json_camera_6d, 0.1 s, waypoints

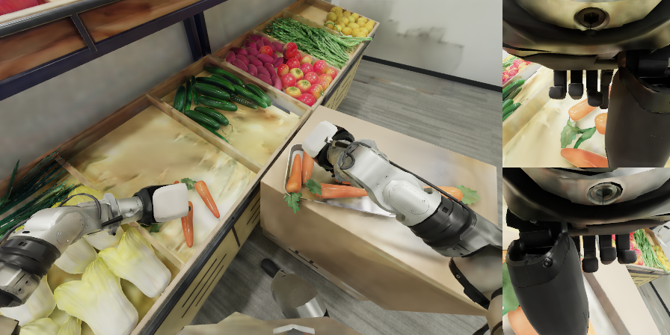R 213 -4 485, 47 41 78, -54 -57 63, 68, tips -28 70 188, -27 153 197, -32 92 126, -46 99 117, -68 102 119. L -238 122 539, -22 53 82, -95 8 -30, 71, tips -66 -63 183, -69 -151 190, -57 -90 120, -69 -97 107, -91 -102 104. Camera 830, -4 -58 -81
{"right": {"position": [0.213, -0.004, 0.485], "rotation": [-0.700, 0.713, 0.046, -0.536, -0.566, 0.626], "gripper": 0.068, "thumb": [-0.028, 0.070, 0.188], "index": [-0.027, 0.153, 0.197], "middle": [-0.032, 0.092, 0.126], "ring": [-0.046, 0.099, 0.117], "little": [-0.068, 0.102, 0.119]}, "left": {"position": [-0.238, 0.122, 0.539], "rotation": [0.228, 0.845, -0.484, -0.950, 0.083, -0.303], "gripper": 0.071, "thumb": [-0.066, -0.063, 0.183], "index": [-0.069, -0.151, 0.190], "middle": [-0.057, -0.090, 0.120], "ring": [-0.069, -0.097, 0.107], "little": [-0.091, -0.102, 0.104]}}

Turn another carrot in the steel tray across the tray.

{"right": {"position": [0.227, 0.034, 0.452], "rotation": [-0.822, 0.531, 0.205, -0.156, -0.556, 0.816], "gripper": 0.076, "thumb": [-0.028, 0.070, 0.188], "index": [-0.027, 0.153, 0.197], "middle": [-0.032, 0.092, 0.126], "ring": [-0.046, 0.099, 0.117], "little": [-0.068, 0.102, 0.119]}, "left": {"position": [-0.239, 0.122, 0.540], "rotation": [0.229, 0.845, -0.483, -0.950, 0.086, -0.301], "gripper": 0.069, "thumb": [-0.066, -0.062, 0.183], "index": [-0.069, -0.152, 0.190], "middle": [-0.057, -0.090, 0.120], "ring": [-0.069, -0.097, 0.107], "little": [-0.091, -0.102, 0.104]}}
